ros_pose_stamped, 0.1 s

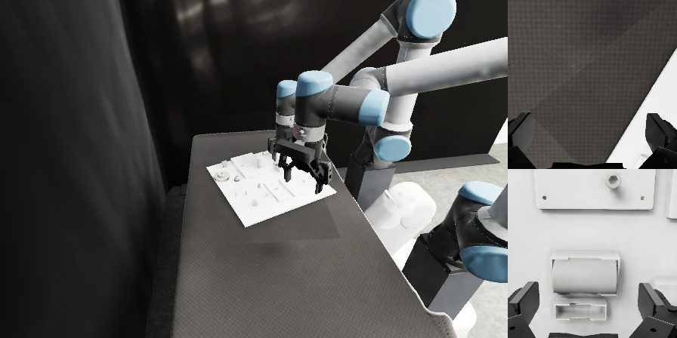R 408 -243 70, 0 0 -100, 95 32 0, 76. L 449 119 207, 0 0 -100, 71 -70 0, 85. Camera 672 709 696, -12 -81 -57, -99 15 -1
right_pose: {position: {x: 0.4078, y: -0.2428, z: 0.0701}, orientation: {x: -0.585, y: -0.811, z: 0.000, w: 0.001}}
right_gripper: {position: 0.0757}
left_pose: {position: {x: 0.4494, y: 0.1192, z: 0.2075}, orientation: {x: -0.923, y: -0.385, z: 0.002, w: 0.001}}
left_gripper: {position: 0.0847}

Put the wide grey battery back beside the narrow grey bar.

right_pose: {position: {x: 0.4045, y: -0.2431, z: 0.0683}, orientation: {x: -0.583, y: -0.812, z: 0.001, w: 0.003}}
right_gripper: {position: 0.0758}
left_pose: {position: {x: 0.4495, y: 0.1192, z: 0.2075}, orientation: {x: -0.923, y: -0.386, z: 0.002, w: 0.001}}
left_gripper: {position: 0.0848}
